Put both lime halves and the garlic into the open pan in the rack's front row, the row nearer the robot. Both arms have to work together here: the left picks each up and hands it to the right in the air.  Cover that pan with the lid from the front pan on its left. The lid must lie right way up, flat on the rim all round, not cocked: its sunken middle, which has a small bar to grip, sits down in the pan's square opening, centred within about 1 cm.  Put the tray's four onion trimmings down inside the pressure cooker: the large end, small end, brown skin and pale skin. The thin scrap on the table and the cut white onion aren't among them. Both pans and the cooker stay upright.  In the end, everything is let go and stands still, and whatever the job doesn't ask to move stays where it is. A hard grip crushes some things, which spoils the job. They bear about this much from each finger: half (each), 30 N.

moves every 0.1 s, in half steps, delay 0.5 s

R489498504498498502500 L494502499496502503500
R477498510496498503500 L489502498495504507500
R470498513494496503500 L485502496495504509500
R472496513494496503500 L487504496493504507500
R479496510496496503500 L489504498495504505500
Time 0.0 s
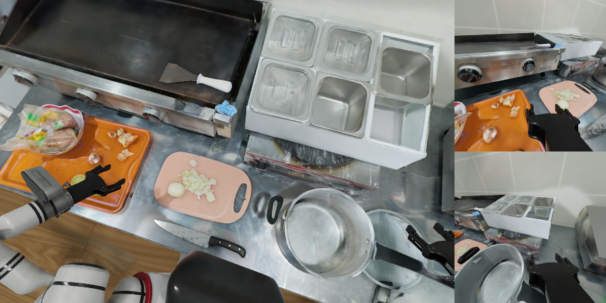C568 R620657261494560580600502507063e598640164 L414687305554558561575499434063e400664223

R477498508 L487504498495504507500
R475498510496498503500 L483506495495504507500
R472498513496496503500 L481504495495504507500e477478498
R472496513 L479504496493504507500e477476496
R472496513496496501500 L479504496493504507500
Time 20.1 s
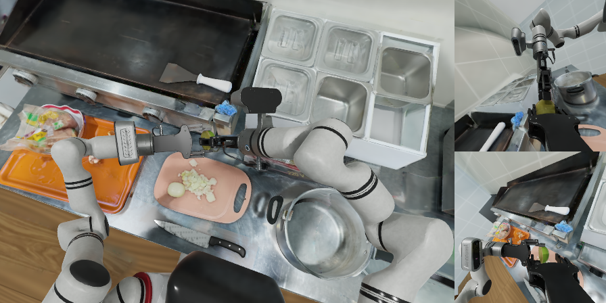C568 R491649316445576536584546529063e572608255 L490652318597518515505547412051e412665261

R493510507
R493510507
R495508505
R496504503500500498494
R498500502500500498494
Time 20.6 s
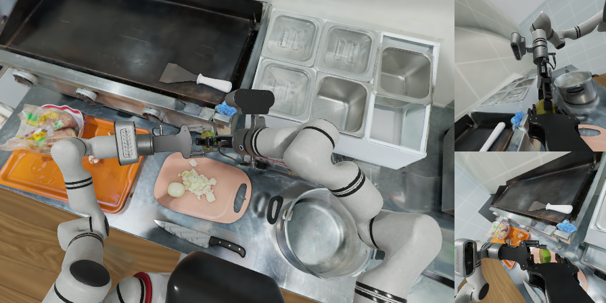C568 R488652318445576536584547529063e570611256 L490652318597518515505547412051e412665261

R500500502500500500487
R500502500500500500487
R500502500500500500487
R500500500502500500487
R500500502502500500487
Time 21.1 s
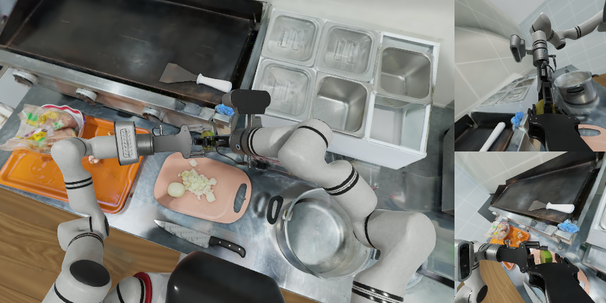C568 R487654319446576536584546529060e568611257 L490652318597518515505547412051e412665261

R502500502500500500487
R500498500500500500487
R498498498500500500487
R496496499500500502487
R493496497500500502487
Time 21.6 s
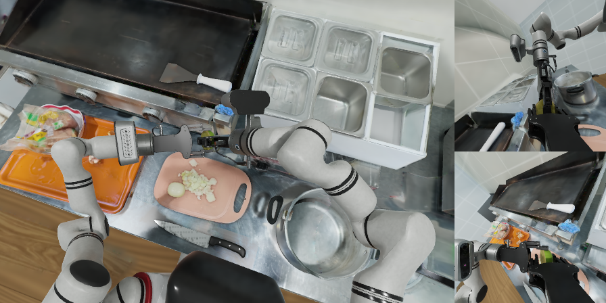C568 R487654319446576536584546529038e568611257 L490652318597518515505547412051e412665261

R494496499500500502494
R494496499500498502494
R494496499500498502494
R494496499500500502504
R496496499
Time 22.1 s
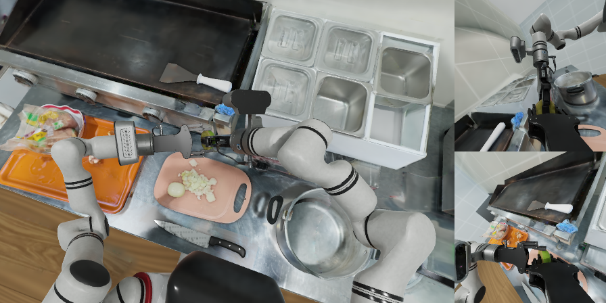C568 R488655319447576536584545529025e568611257 L490652318597518515505547412051e412665261

R496496499
R494496499
R494496499
R496496499
R496496499
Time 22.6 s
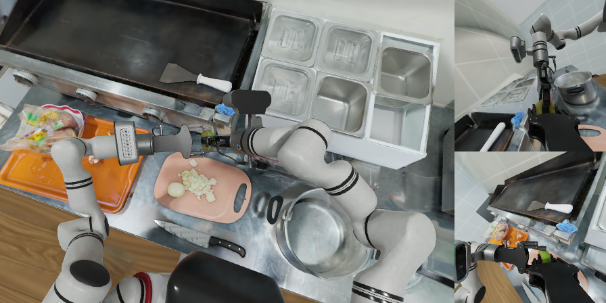C568 R488655319447576537584545528025e569611257 L490652318597517515505547412051e412665261

R494496499 L498502500498500500514
R494496499 L498502500498500500512
L500502500500500500508
R506504501
R506504501
R504504501
R502502502
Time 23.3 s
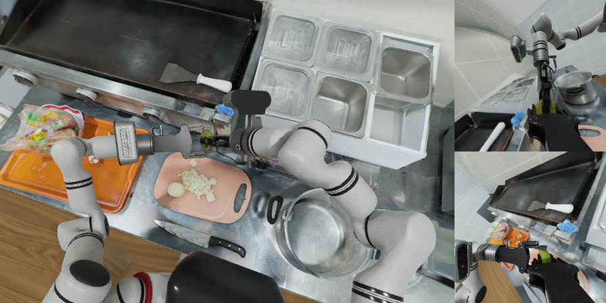C568 R487654319446576536584546529025e569611257 L490652318597518515505546412057e412665261

R508494497 L487498498
R513486494 L477496496
R515478491 L469494497
R517478491 L469494497
R513482494 L473494497
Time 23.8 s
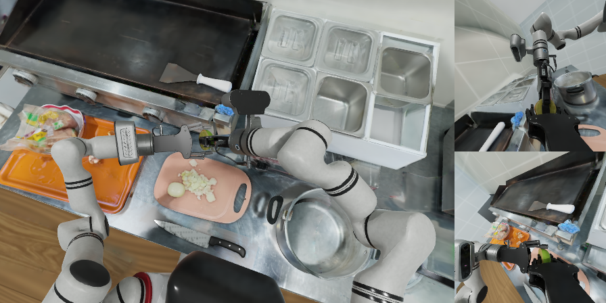C568 R487654319446575537584546529025e569611257 L490652318597518515505546412062e412665261

R518486497500502498500 L473496497498498500500
R522486498501504496500 L471498497496496503500
R522484500501504496500 L467500498494494503500
R522484500501504496500 L469500495494494503500
R524484500501506496500 L469500495495494505500
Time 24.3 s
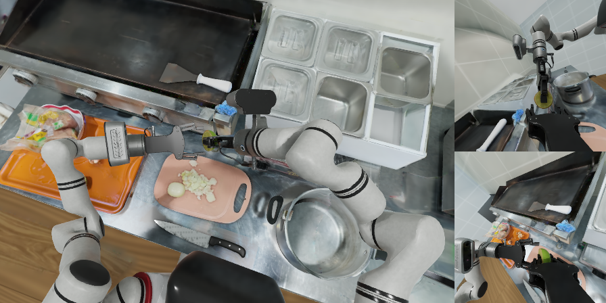C568 R490651317446576536584546529025e571610256 L484652317597518515505546411062e409664261

R522484500501506496500 L469500495497494505500
R523484502501504496500 L467500498496494503500
R518488501 L475500496496496503500
R521492504501504496500 L477502498494494503500
R526494508501506494500 L473506497495494505500
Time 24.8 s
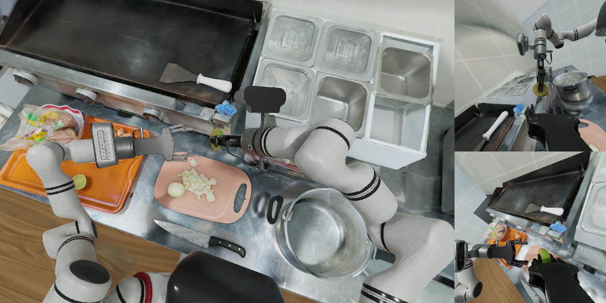C568 R495648317450578538586543526025e573607255 L477652316596520518508542410062e405662258

R530494509501506494500 L469508497495492505500
R530496509501506494500 L469508497493492505500
R532496511501506494500 L471508495493492505500
R530496511501506494500 L471508495493492505500
R528496509501506496500 L473508497494494503500
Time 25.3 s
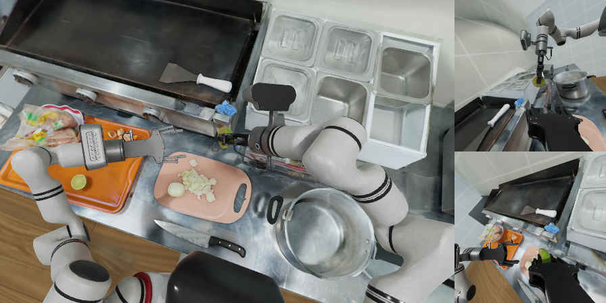C568 R500645317454579540589540523025e574604254 L471652316595524522511539409062e402661255

R526496508501506496500 L473508499495494505500
R530498511501506494500 L473508497493492505500
R530498511501506494500 L471510497493492505500
R530498511501506494500 L471512497493492505500
R530498511501506494500 L471512497493492505500
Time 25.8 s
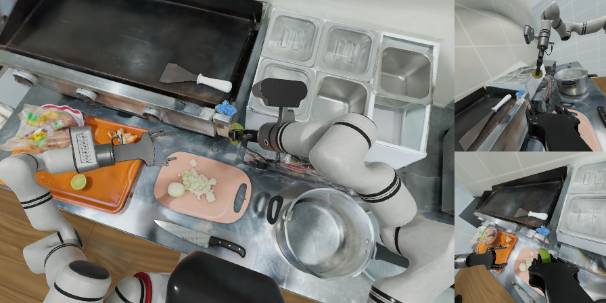C568 R507645319460581543592536518025e575602253 L464655315592529526516534407062e398660252

R531498513501506494500 L471512497495492505500
R526498510501506496500 L473510499495494505500
R526498510501506496500 L473512499493494505500
R528498511501506494500 L471512499493492505500
R533498513501506494500 L471514497493490505500
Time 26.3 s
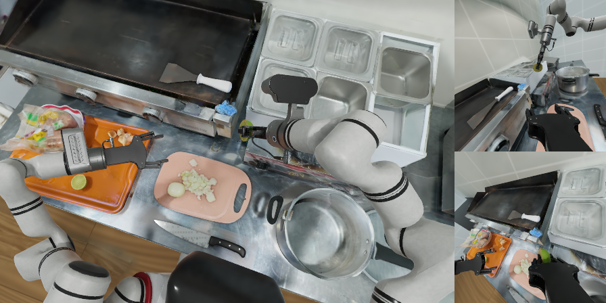C568 R514645321466583545594531514025e576600252 L457657314589535530521528406062e395658248

R530496511501506494500 L471514497493492505500
R530496511501506494500 L471514497493492505500
R528496511501506496500 L469512499493492505500
R526496510501504496500 L473512499495492505500
R528496509501504494500 L473512499495492505500
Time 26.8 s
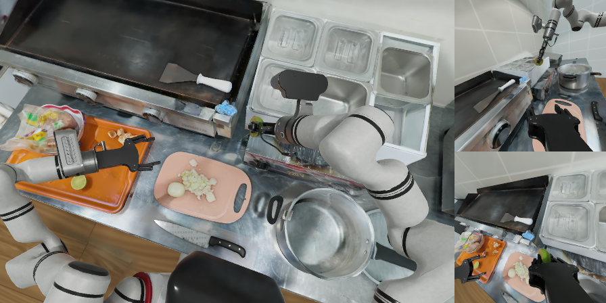C568 R521644324472584547596527509025e576599252 L451660313585540533526524406062e393657245

R528496509501506494500 L473512497493492505500
R528494509501506496500 L471512497493492505500
R530494509501506496500 L469514497495492505500
R530494511501506494500 L469514497493492505500
R528496509501506494500 L471514497493492505500
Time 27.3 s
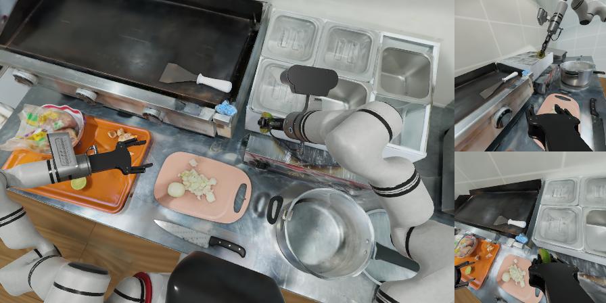C568 R528644326478585548597523505025e576598251 L444664313581545537531520407062e391655242

R528494509503504495500 L471512497493492505500
R519496507 L482508499497496505500
R519498507501504496500 L480506499497496505500
R522496508501504496500 L475510498495494505500
R528496509501506496500 L469512497493492505500
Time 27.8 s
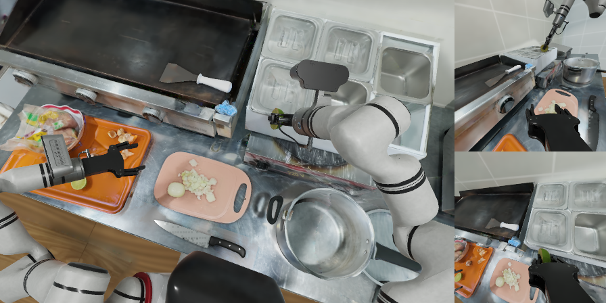C568 R535643329484585550598519500025e576597251 L437667312577551539536515408062e389654239

R528496507501506496500 L471512497493492505500
R528496507501506494500 L471512497495492505500
R528494509501506494500 L471512495495492505500
R528494509501504496500 L469512495493492505500
R521496506501504496500 L475510498494494503500
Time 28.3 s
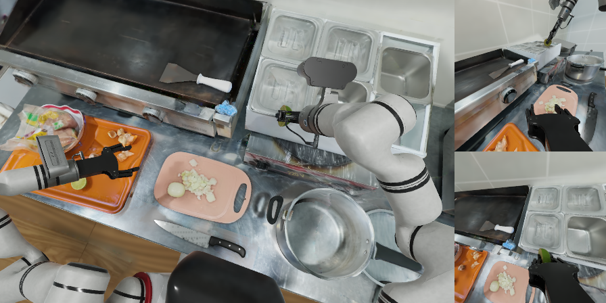C568 R540643330488585551599515497025e577596251 L432670312573555540540513409062e387652238

R523498506501504496500 L477510498496494503500
R523498506501504496500 L473510497495494505500
R528498507501506496500 L471510495495492505500
R528500509501506496500 L471510497495492505500
R528498509501506496500 L469512497493492505500
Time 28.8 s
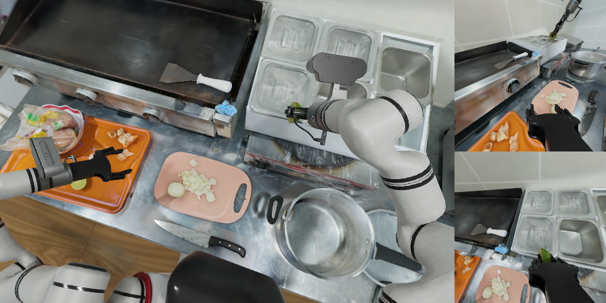C568 R546642332494585552599511493025e576595250 L425673311568560542546509412062e386650235

R528498509501506496500 L469510497493492505500
R528498509501504494500 L471512495495492505500
R522498508501504496500 L475510494495494505500
R519498507501504496500 L475508496495494505500
R522500508501504496500 L473508497495494505500
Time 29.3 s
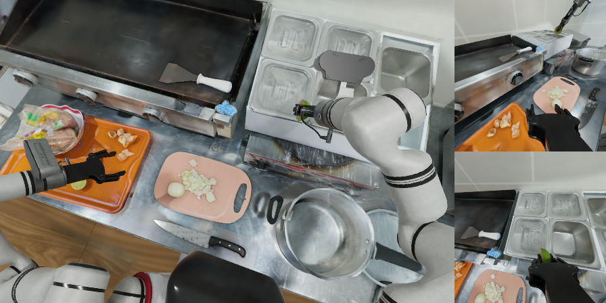C568 R552642334499585553599508489025e577595250 L419676310564564543551507414062e385649234

R526502510499504496500 L469510495494492503500
R524504510499506496500 L468510493494492503500
R522504508501506496500 L471510495495492505500
R522504508501504496500 L471510495495492505500
R526504508501504494500 L469510495495492505500
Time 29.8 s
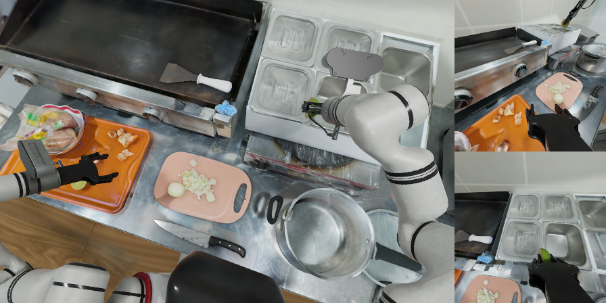C568 R558642336505585553599504484025e576595250 L413678309558569543555505417062e384647233

R523504506501504496500 L473508497495494505500
R519506507499504496500 L473506497495494505500
R524508508499506496500 L473508495495492505500
R522508510501506496500 L471508495493492505500
R522508510501504496500 L469508495495492505500
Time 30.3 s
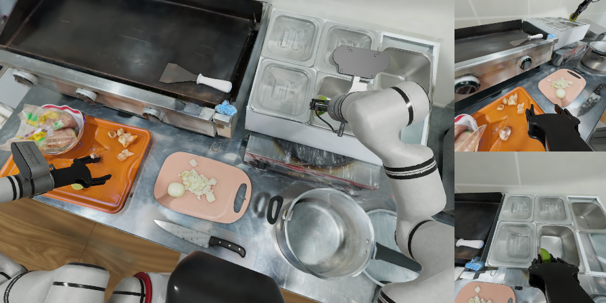C568 R565643338510584553598501480025e575595251 L406681308553573543561503421062e383645231

R526510508501504496500 L469508495495492505500
R526510508499506494500 L470508493495492505500
R524510508499506494500 L471508495495492505500
R514504508 L475508496494494503500
R515508507502502498500 L475506496494494503500
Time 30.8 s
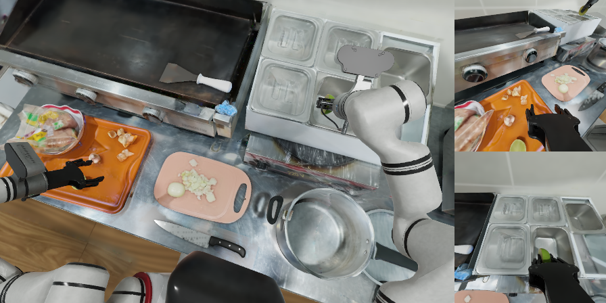C568 R570645340516584553597497476025e575595251 L399683307548577543565502424062e382643230

R522514508501506496500 L473506495495492505500
R524518508499506494500 L471508495495492505500
R520516509499504496500 L471510495495492505500
R518514509501504496500 L471508495493492505500
R520516509501504494500 L470508493493492505500
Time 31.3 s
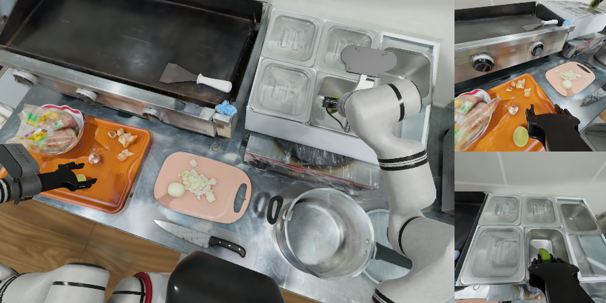C568 R576647341521583552596494472025e574596252 L392686305543580542570500429062e381641230

R522518508499506494500 L469508495495492505500
R513510506 L479506496496494503500
R507512507 L479506496496494503500
R506518509502502498500 L475510496495492505500
R511524506 L471512495493490505500
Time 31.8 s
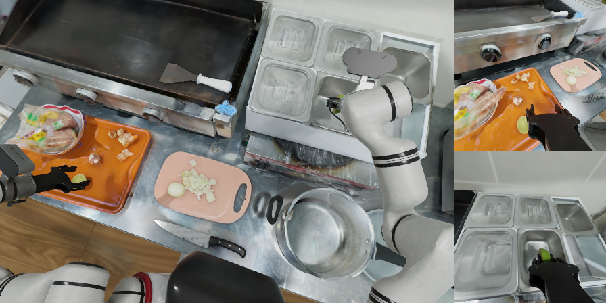C568 R581650343525582551594491468025e573598253 L386688304537583541574499433062e380640230

R509524507499502496500 L471510495493490505500
R509522507 L471510497493492505500
R507524507500502498500 L471510497495492505500
R509520505 L475508498497492505500
R507520503 L477514498495492505500
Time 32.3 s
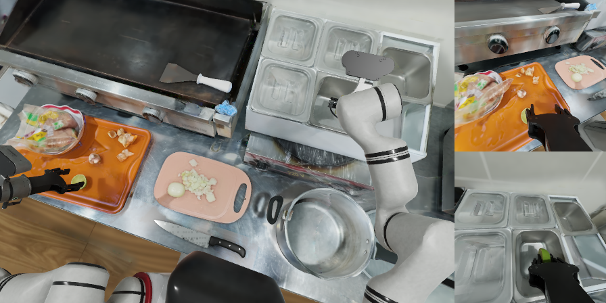C568 R585655345530581550593488464025e571601254 L379690303531586539579499439062e379638230

R503518506 L479518497493492505500
R501518506 L482516501495492505500
R503516504 L484514503494492503500
R505514503 L486514502494492503500
R505512503 L486510502496494503500
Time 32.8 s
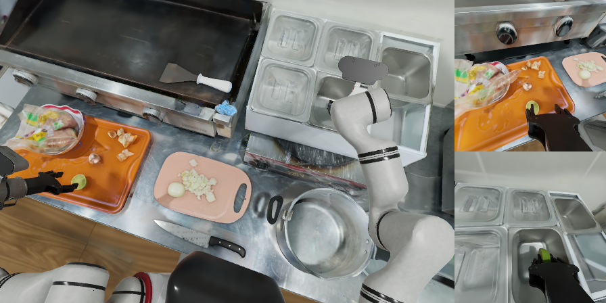C568 R587660346532581549592486463025e570604255 L373694302525590537583499445062e379637230

R503512504 L486510502497496505500
R502510502 L488510500497496505500
R502510502 L490508502498496502500
R502506502 L494504501
R500504502 L498506502
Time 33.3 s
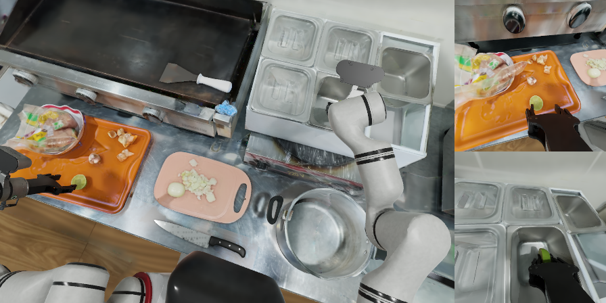C568 R587664347532581549592486463025e570606256 L369698301520592533587499451062e379637232

R502504502 L501508504
R502506502 L501510504498498500500
R502506502 L501510504
R500504502 L501510504
R502504502 L500510502
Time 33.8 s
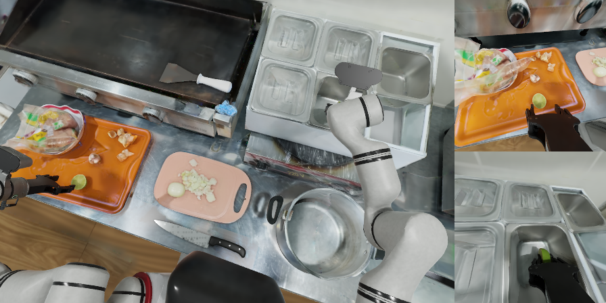C568 R587666347532581549592486463025e570607256 L366700302517593532589500454062e379637232

R502506502 L501510504498498500500
R502506502 L503510504
R502506502 L503508504
R502506502 L501508504
R502506502 L501510504500498502500
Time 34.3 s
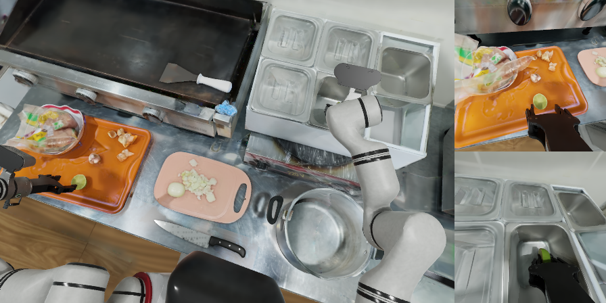C568 R587667348532581549592486463025e570608256 L366702302516593532589500454062e379638233

R502504502 L500508502
hold
hold
hold
hold
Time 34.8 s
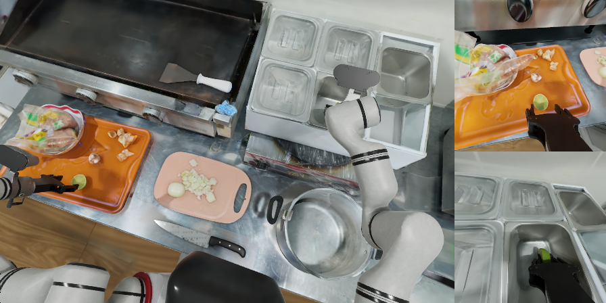C568 R588669348532581549592487463025e570608256 L367704303516594531589500455062e380639234

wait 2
R502500500500502498515 L501512504
R500500500500502498515 L501522506
R496500501500500500511 L503528508
L503520508
L505520507
L506522511
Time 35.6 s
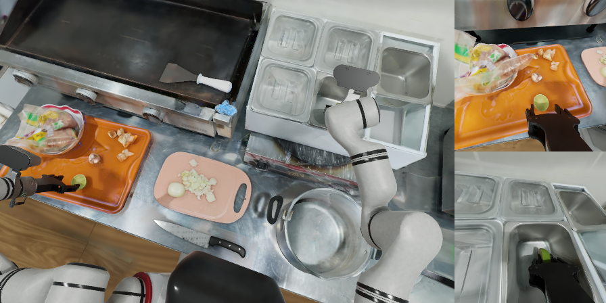C568 R588669348532581549592486462027e570609256 L367706303515594531590500456062e380640234

L506522509
R500490498 L506522511
R497480496 L506526511
R497478496 L506520509
R495476497 L503512508
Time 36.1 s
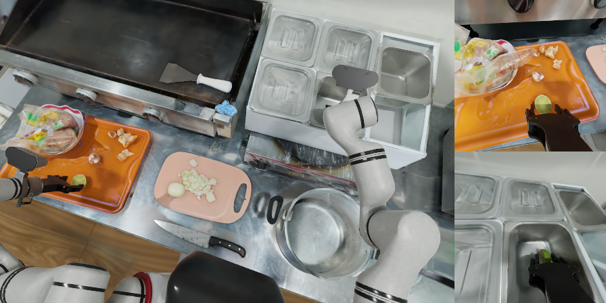C568 R588669348533581549592486462039e569609256 L367712304515594531590500456062e381643235

R497472494 L503508506
R495468495 L503510506
R495474497 L503508504
R497474496 L503504504500500500494
R497472494 L503500504500502500494
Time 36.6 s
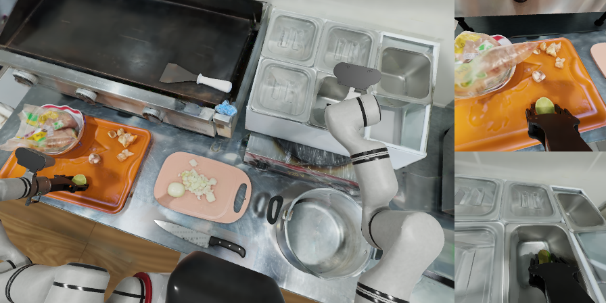C568 R587666347533581549591486462039e569607256 L368717306515594531590500456062e383645236

R497468494 L503500504500502500487
R495474497 L500498502500500500487
R493476495502498502500 L500498502500500500487
R490476492 L500498502500500500487
R492474489500498502500 L500498502500500500494
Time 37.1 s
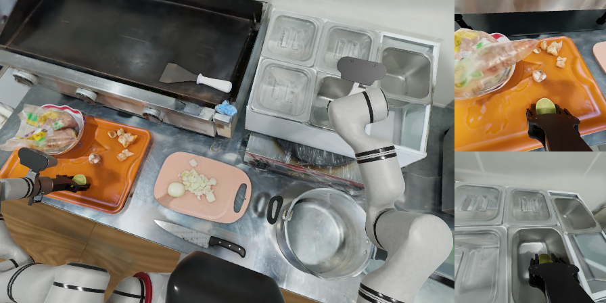C568 R587660346533581549591486462039e569604256 L368719307515594531590500456058e383646237

R493478493 L500500502500500500494
R486482492503496504500 L500500500500500500494
R482486487503494506500e526496487 L500500500500500500504
R485486482501496506500
R490488488501498504500
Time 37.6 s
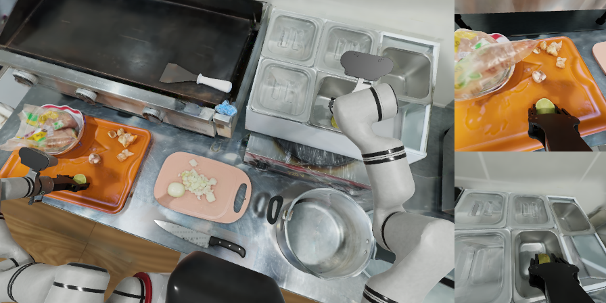C568 R585654344532581549592487463039e571601254 L368719307515594531590500456050e383646237

R486490488501496504500
R481492485501494504500 L500502500
R479492483503494506500
R485494486501496504500
R487496486501496504500 L500496500
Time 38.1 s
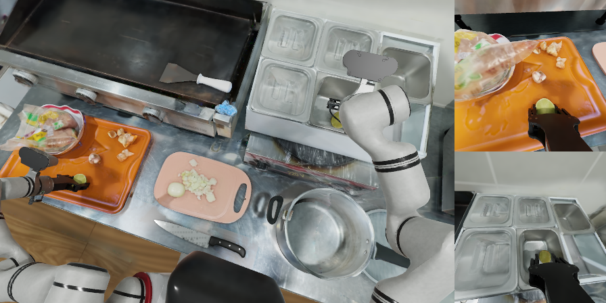C568 R581649341527581552594491466039e575599252 L368719307515594531590500456050e383646237

R481494485501496506500 L500492500
R481494485501496506500 L500488500
R486494488501496504500 L500486500
R491496493 L500492500
R493496493501498504500 L500490500
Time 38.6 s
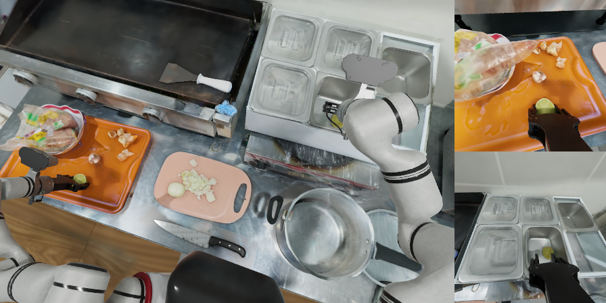C568 R575648338521582554595495471039e579598250 L368719307515594531590500456050e383646237

R488496490501496504500 L500486500
R490496490501496504500 L500482502
R490498492 L500484500
R492498491501498504500 L500486500
R490496492 L500488500
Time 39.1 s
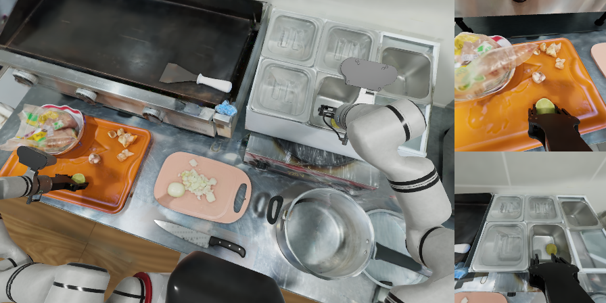C568 R571646335516582555597499474039e582598248 L368717307515594530590500456050e383645237

R495496493500498502500 L500490502
R493498497 L500492500
R497500496 L500490500
R497500496500498502500 L500490500
R497498496 L500488500
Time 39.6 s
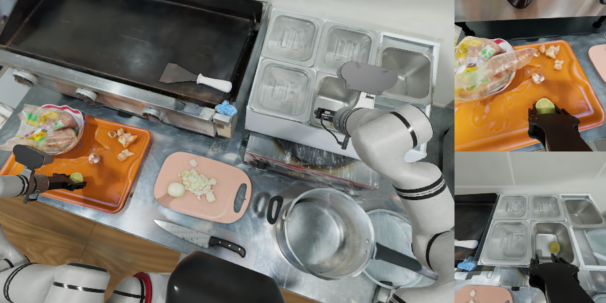C568 R568645333512582556597502477039e584599247 L368714307515594530590500456050e382644237

R498498498 L500488500
R494498499502498502500 L500488500
R493498497 L500488500
R497498496500498502500 L500488500
R497498496 L500488500
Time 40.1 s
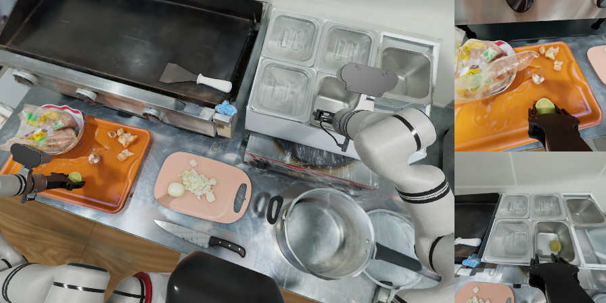C568 R567645332510582556598503478039e585599246 L368712307515594530590500456050e382643237

R497498496500498502500 L500488500
L500492500
L502496502
hold
hold
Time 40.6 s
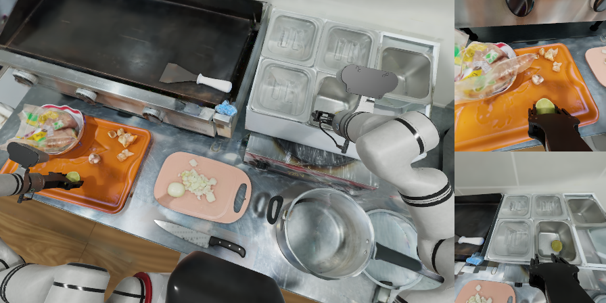C568 R565645331508582557598505480039e586599246 L368709307515594530590500456050e381642237

hold
R494500501500498502500 L506488501504504497500
R490500500501496504500 L513478502505508495500
R487500496499494504500 L513472502508510497500
R491500497 L509478503506508497500
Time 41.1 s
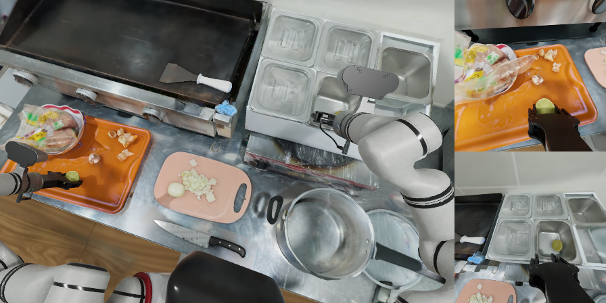C568 R565645331507582557598506481039e587599245 L368708307515594531590500456050e381641237

R487500496499498504500 L514488502506508497500
R481500495499496504500 L523494504507512495500
R477502494499494504500 L531496503507512495500
R477504494499494504500 L531498503507510495500
R477504494499494504500 L531496505507512495500
R479502496 L529500503507512493500
